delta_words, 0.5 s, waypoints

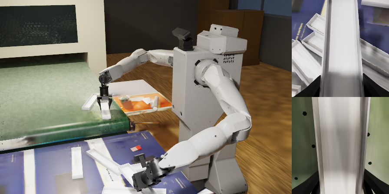R -281 805 1976, 3 99 -17, -98 0 -19, 55. L -22 801 1112, -33 74 58, 87 -1 50, 55. Base. Camera 936, 0 34 94, 100 0 0

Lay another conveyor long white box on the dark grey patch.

R left 1 up 26 near 3 tipaway 0 close 4 L right 0 tipaway 0 close 4 B500500500
